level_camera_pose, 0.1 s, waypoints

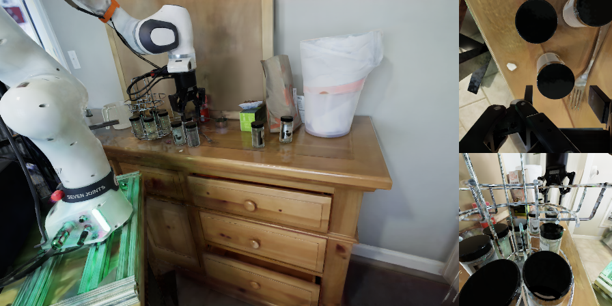R -169 242 799, -4 100 3, 71 1 70, 61. Camera 357, -5 45 89, 99 10 0
R458561450496600503571501570061

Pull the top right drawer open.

R470554431499598521586491550061
